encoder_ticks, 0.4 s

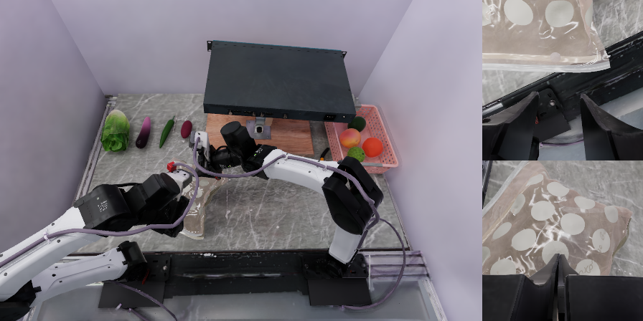R joints 48 105 71 4 -41 -17, 252 127 158, -4 93 -38, 100 2 -5, 0. L joints -56 50 56 -71 -7 -30, 93 171 173, 34 -29 -89, -43 -89 12, 44. Camera -122 8 855, 52 -3 -86, -2 -100 2
2590,3240,2856,2093,1585,1853,0,1409,2613,2682,1239,1968,1703,44

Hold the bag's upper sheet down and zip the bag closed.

2599,3262,2841,2114,1594,1856,0,1418,2553,2495,1367,1972,1707,44
